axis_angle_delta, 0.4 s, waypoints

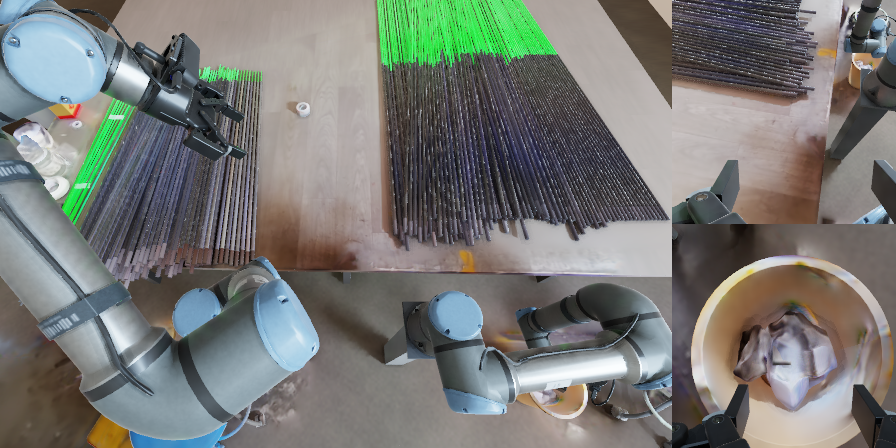R -115 -912 381, -21 -30 -93, -82 57 0, 70. L 265 144 1342, 11 -63 -77, -98 -17 0, 87. Camera -155 -43 1789, 46 2 -89, 1 -100 -2

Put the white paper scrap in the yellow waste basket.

right position: 1.3 3.6 7.1; rotation: 0.80 -0.56 -0.22 14.9; gripper: 7.0
left rotation: 0.76 0.01 -0.65 0.1; gripper: 8.7
